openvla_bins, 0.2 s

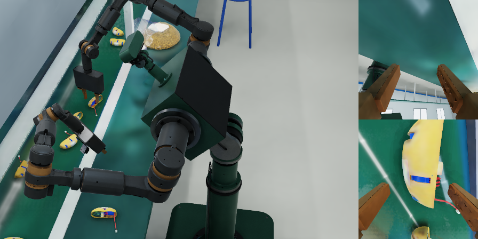R -410 -98 2263, -1 80 60, 88 30 -38, 59. L -299 110 1847, 39 51 77, -63 -47 62, 37. Base. Camera 1331, 0 -79 -61

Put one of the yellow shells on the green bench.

128 130 130 128 128 128 205 128 128 128 128 128 128 130 128 128 128
